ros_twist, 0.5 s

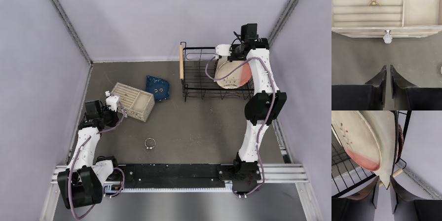R 534 -342 258, 61 0 -79, 79 -2 61, 22. L 259 302 107, 66 -27 -71, -38 -92 0, 9. Camera -160 18 946, 48 3 -88, 0 -100 -3

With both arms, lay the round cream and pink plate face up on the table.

right_twist: {linear: {x: 0.000, y: 0.000, z: -0.003}, angular: {x: -0.01, y: 0.02, z: 0.00}}
right_gripper: {position: 0.021}
left_twist: {linear: {x: 0.000, y: 0.000, z: 0.000}, angular: {x: 0.00, y: 0.00, z: 0.00}}
left_gripper: {position: 0.008}
